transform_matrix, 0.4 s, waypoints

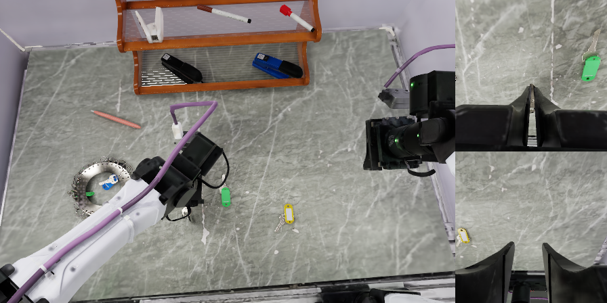R 303 -338 133, 25 0 -97, 0 -100 0, 40. L 272 86 60, 28 2 -96, -9 -99 -5, 7. Camera 147 -5 748, 31 -1 -95, -7 -100 -1
right matrix: 0.968 0.001 0.250 0.303 -0.001 -1.000 0.005 -0.338 0.250 -0.005 -0.968 0.133; gripper: 0.040
left matrix: 0.957 -0.091 0.277 0.272 -0.102 -0.995 0.025 0.086 0.273 -0.052 -0.961 0.060; gripper: 0.007

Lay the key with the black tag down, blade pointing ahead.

right matrix: 0.970 0.002 0.242 0.303 0.001 -1.000 0.005 -0.339 0.242 -0.004 -0.970 0.133
left matrix: 0.935 0.043 0.351 0.316 0.034 -0.999 0.031 0.102 0.352 -0.017 -0.936 0.028; gripper: 0.000
